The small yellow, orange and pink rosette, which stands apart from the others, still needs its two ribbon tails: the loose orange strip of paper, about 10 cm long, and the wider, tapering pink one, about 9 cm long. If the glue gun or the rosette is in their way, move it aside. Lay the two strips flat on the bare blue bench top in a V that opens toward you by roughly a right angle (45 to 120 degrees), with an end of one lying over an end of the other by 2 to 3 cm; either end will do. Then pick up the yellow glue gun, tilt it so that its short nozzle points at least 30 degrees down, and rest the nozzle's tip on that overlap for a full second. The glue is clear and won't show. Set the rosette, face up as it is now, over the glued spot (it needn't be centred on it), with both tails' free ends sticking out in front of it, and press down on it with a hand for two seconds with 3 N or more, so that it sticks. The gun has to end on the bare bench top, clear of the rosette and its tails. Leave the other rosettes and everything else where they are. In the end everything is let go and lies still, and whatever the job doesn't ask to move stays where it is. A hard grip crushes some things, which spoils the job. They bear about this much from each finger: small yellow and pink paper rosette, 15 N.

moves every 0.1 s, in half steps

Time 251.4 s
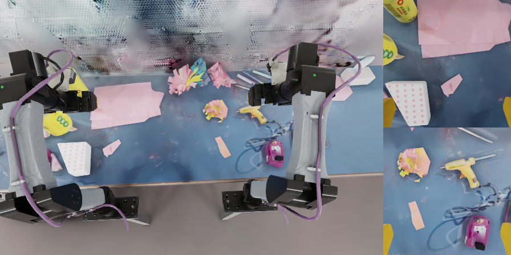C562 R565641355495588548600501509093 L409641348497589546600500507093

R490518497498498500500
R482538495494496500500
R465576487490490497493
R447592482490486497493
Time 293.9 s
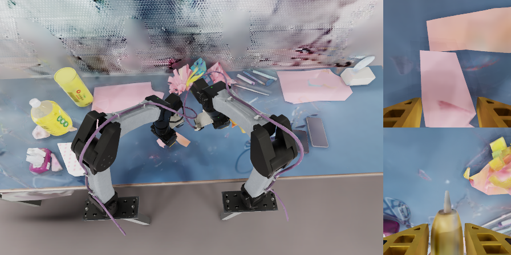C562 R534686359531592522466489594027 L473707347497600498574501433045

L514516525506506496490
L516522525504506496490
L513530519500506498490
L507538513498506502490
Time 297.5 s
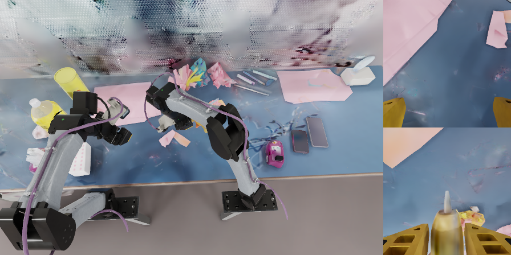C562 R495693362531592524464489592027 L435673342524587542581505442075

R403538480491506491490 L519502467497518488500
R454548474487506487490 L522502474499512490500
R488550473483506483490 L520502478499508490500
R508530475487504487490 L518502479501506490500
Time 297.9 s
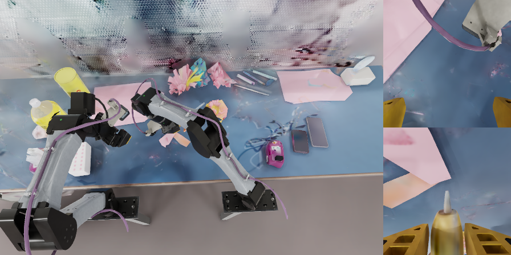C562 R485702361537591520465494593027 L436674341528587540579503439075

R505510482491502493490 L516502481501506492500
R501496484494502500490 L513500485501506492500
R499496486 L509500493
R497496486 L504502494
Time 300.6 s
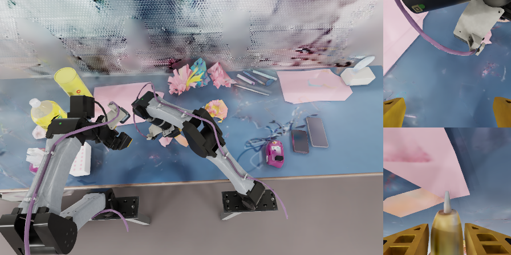C562 R486706359542590514466501594027 L438674339532586539577500437075

R502510500
R502510500
R502510500
R502508500
R502508500
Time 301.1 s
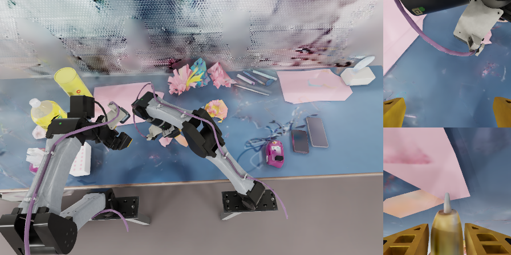C562 R486707359543589514466502594027 L438674339532586539577500437075

R502508500
R502506500
R502506500
R502506500
R502506498
R502504500
R502504500
R502504500
R502504498
R502504500
R502504498
R502504498
R502504498
R502504498
R502504498
R502504498
R502504500
R502504498
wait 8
R498480502504502506490
R496456504507502511490
R492434505511502517490
R489412509514502521490
R513414509514500531490
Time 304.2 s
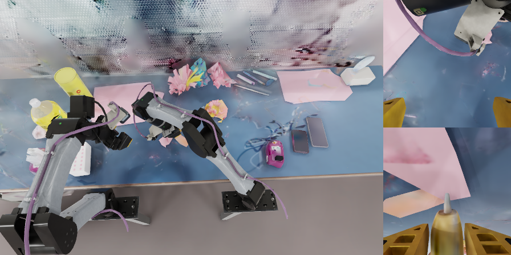C562 R487707358542589515465501594027 L438674339532586539577500437075

R537414511511500543490
R567414513509500559490
R572418532512502575490
R569422542515500584490
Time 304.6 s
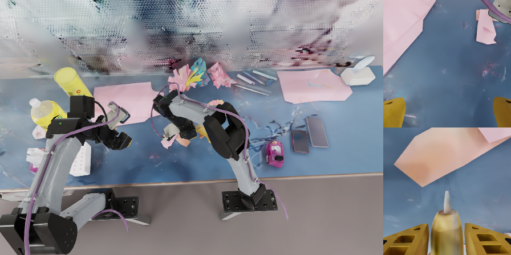C562 R506704354530595507468503595027 L438674339532586539577500437075

R556424547519498588490
R548428548519494588490
R548428546521492586490
R547442542517494582490
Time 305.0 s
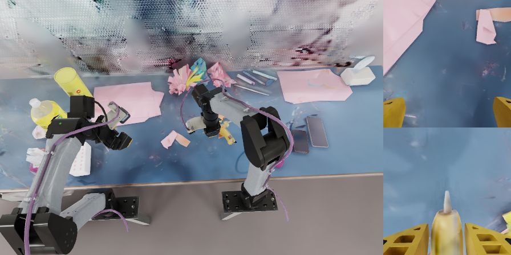C562 R524703356499600503474497597027 L438674339532586539577500437075

R543456538514492575490
R511478533508492555490
R484494529505490539490
R464486527510490527490
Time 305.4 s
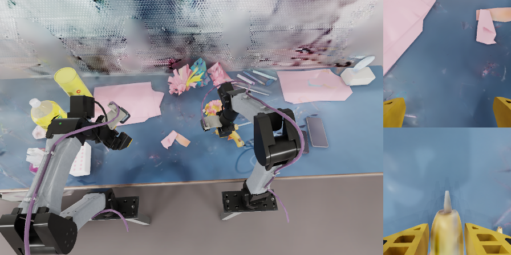C562 R532707356480598496476499597027 L438674339532586539577500437075

R466478527512492521490
R471460532519496518490
R475456534521498518490
R477466530517500515490
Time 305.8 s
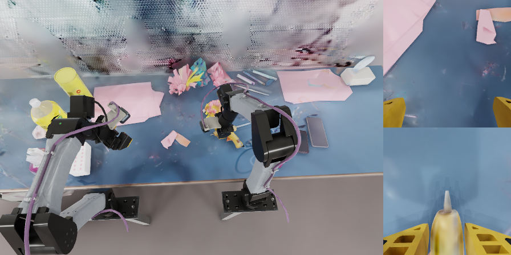C562 R531708356478597493473500596027 L438674339532586539577500437075

R478474528513502513490
R482486523509502511490
R486494519503502508490
R487502515502502506490
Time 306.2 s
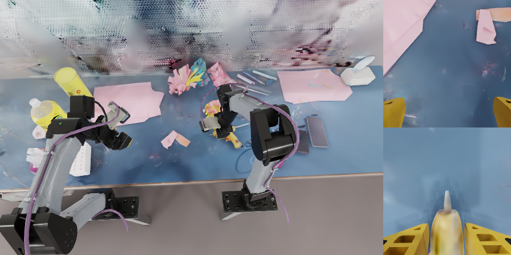C562 R530710356476597492473501596027 L438674339532586539577500437075

R489504515502502506490
R489498517504502506490
R489496517504502506490
R489496517504502506490
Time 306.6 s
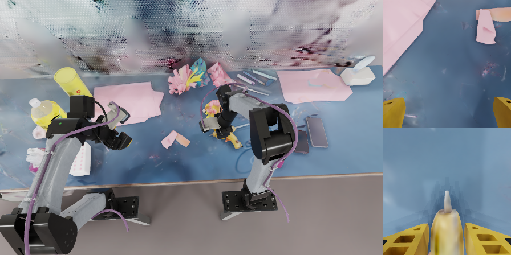C562 R530710356477597491473502596027 L438674339532586539577500437075

R489496517504502506490
R489496517505502506490
R489496517505502506490
R489496517505502506490
R489496517505502506490
R489496517505502506490
R489496517505502506490
R489496517505502506490
R489496517505502506490
R489496517505502506490
R489496517505502506524
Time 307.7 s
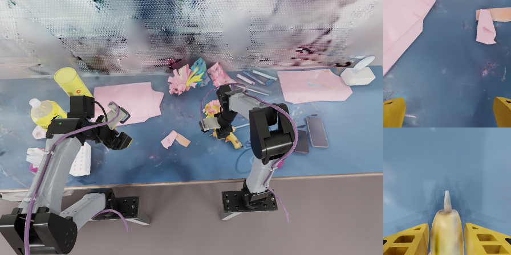C562 R530710356477597491473503596028 L438674339532586539577500437075

R489496517505502506524
R489496517505502506521
R489486517507502507500
R491482513508502505500
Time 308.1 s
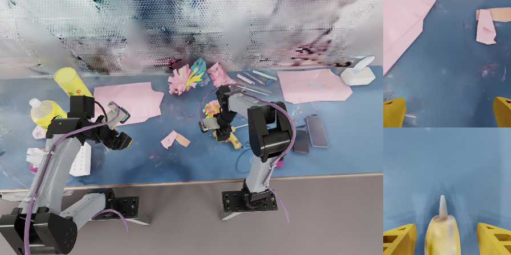C562 R530712356475596490473503596050 L438674339532586539577500437075

R493482511506502504500
R495484510506502502500
R497484510506502502500
R497462516514502503500 L519516508494500505500
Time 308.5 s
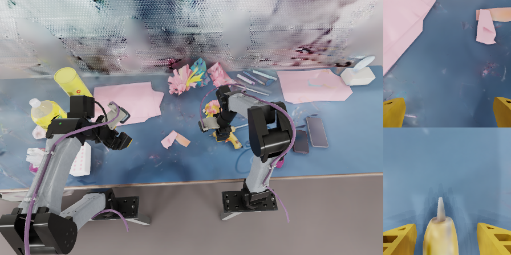C562 R529712356474596491473502596050 L437674339532586539577500437075

R496440520522502506500 L539530513489502509500
R494424524528502506500 L578560528481502516500
R494422522528502506500 L601582544474500524500
R498424528526516504500 L614596557474496530507
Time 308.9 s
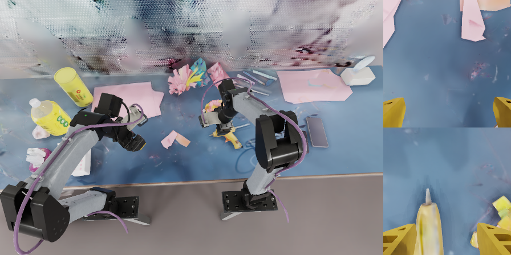C562 R528702360471596503474489596050 L448682339528592526572498430075

R499422532524530502500 L615592569479490532507
R504444550512566495507 L610580573486488529507
R509466567501596488507 L605576569488488527500
R512492573487618485509 L578558552492488521500
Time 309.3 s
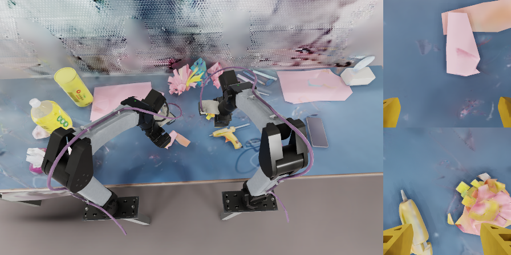C562 R527689368473594522503478598057 L469698348511599510570500428084

R518514572475630486506 L553544534495490516500
R525532566467636489508 L525524516497490510500
R529534559464640493505 L511514509500492506500
R528530554466640495508 L506514502500494506500
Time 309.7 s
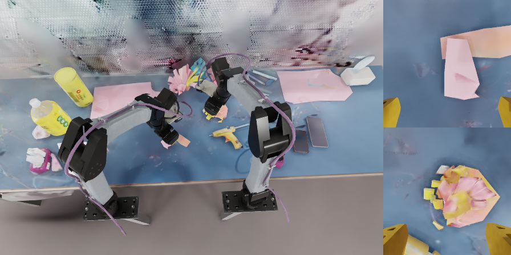C562 R527689382486596522561491579067 L474700351507599510572502430084

R528528550466640499506 L506516500498496506500
R529530544468632501507 L506516498498498506500
R531534535470624502505 L506516498
R535534513474590498500 L504514498
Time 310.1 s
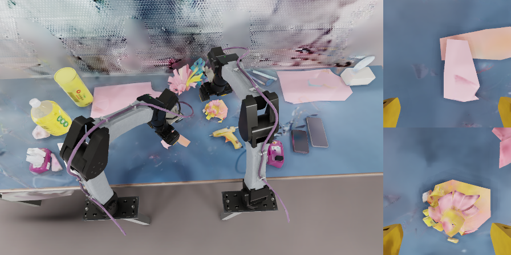C562 R526689391490598518593502537075 L474701351506599510572503431084

R532532497478556494500 L502508500
R527530486483530491500
R521528488487516489500
R521528492489510489500
